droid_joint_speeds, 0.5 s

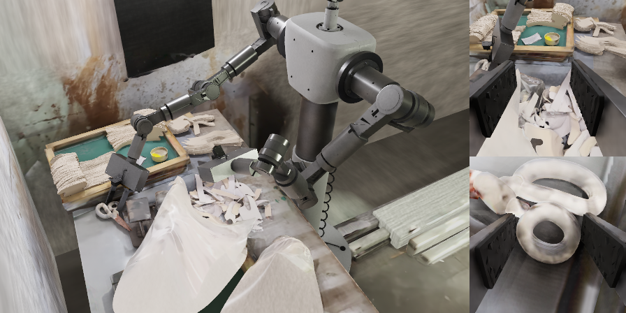R joints 157 -100 -74 -13 -4 46 -29, 795 -130 12, 55 24 -80, 45 -89 4, 52. L joints -121 -107 90 -116 -49 114 38, 507 117 287, 16 -87 -47, -98 -18 0, 44. Camera 904 1137 1126, -35 -72 -60, -90 43 0

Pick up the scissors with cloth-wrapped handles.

[-0.04, -0.08, -0.04, -0.38, -0.16, 0.32, 0.26, 0.88, 0.00, 0.00, 0.00, 0.00, 0.00, 0.00, 0.00, 0.54]
